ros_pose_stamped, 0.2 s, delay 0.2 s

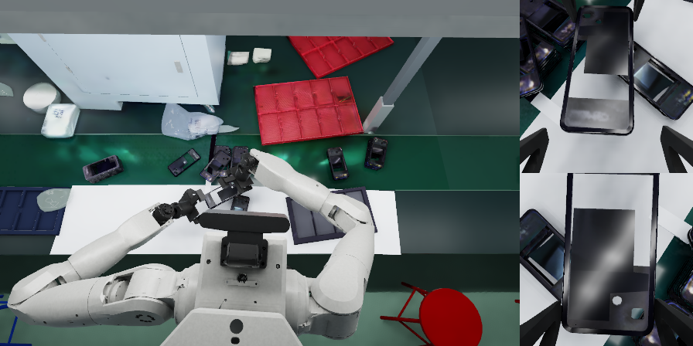R 444 89 129, -25 34 -91, 82 57 -1, 73. L 354 210 151, 43 -56 -71, -81 -58 -3, 89. Camera 21 -26 1413, 36 1 -93, 6 -100 2
right_pose: {position: {x: 0.4441, y: 0.0886, z: 0.1289}, orientation: {x: -0.452, y: -0.866, z: -0.094, w: 0.193}}
right_gripper: {position: 0.0732}
left_pose: {position: {x: 0.3544, y: 0.2096, z: 0.1507}, orientation: {x: 0.820, y: -0.428, z: 0.345, w: 0.161}}
left_gripper: {position: 0.0892}

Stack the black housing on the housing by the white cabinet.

right_pose: {position: {x: 0.4426, y: 0.0887, z: 0.1273}, orientation: {x: -0.453, y: -0.865, z: -0.092, w: 0.193}}
right_gripper: {position: 0.0629}
left_pose: {position: {x: 0.3562, y: 0.2090, z: 0.1497}, orientation: {x: 0.819, y: -0.428, z: 0.345, w: 0.161}}
left_gripper: {position: 0.0898}
